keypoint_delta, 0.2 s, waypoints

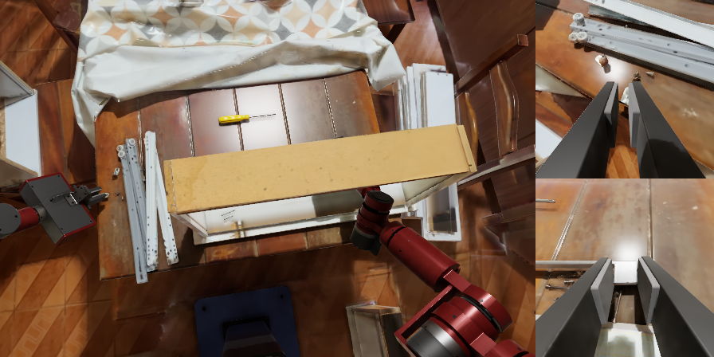R 235 951 346, -18 72 67, 97 -1 26, 22. L -352 948 204, 47 76 45, 61 9 -79, 9. Camera 984, 7 96 26, 100 -7 0

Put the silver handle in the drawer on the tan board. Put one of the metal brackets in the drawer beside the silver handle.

R502488491519494509477495498 L498487490493500505504501491
